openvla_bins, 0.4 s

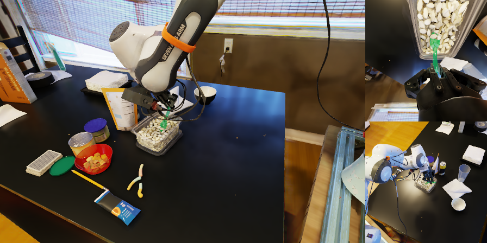R -51 -60 752, 32 49 81, -81 -31 50, 17. Camera 515, -5 -81 -59

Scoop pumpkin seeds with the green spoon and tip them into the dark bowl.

124 139 129 93 114 149 1
